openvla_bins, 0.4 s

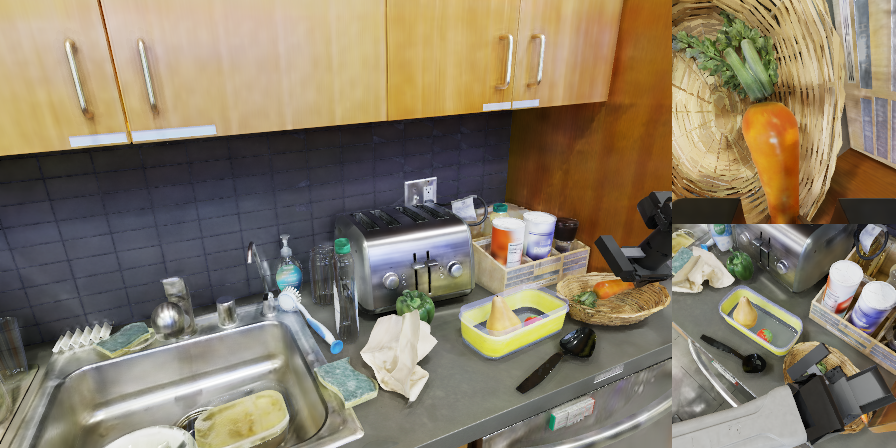R 705 134 907, -5 65 76, -7 -76 65, 17. Camera 532, -6 -94 -33

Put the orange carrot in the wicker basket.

128 129 127 127 128 127 127
